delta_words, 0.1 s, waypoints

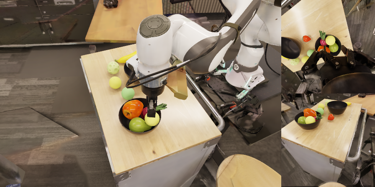R 41 575 433, 3 99 10, -8 10 -99, 65. Camera 728, 0 76 65, 100 0 0

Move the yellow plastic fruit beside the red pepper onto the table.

R left 3 up 4 near 3 tipaway 2 cw 3
